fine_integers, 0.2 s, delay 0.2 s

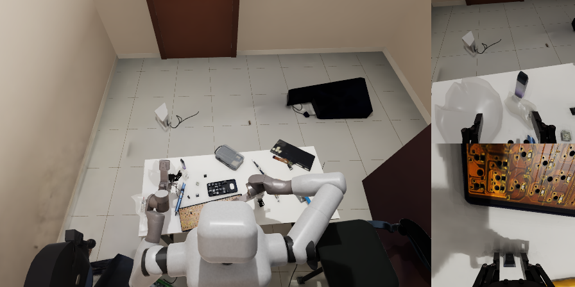R 308 -220 17, 5 -20 -98, 97 24 0, 30. L 472 243 131, 82 -10 -57, -12 -99 -1, 70. Camera -116 24 1296, 54 -2 -84, -8 -100 -2
30823,-21974,1686,18321,23437,-1946,2972,47218,24255,13131,27359,-1788,14349,7020

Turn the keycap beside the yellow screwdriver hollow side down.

30745,-21990,3171,18310,23430,-1966,3038,47218,24255,13131,27359,-1788,14349,7020
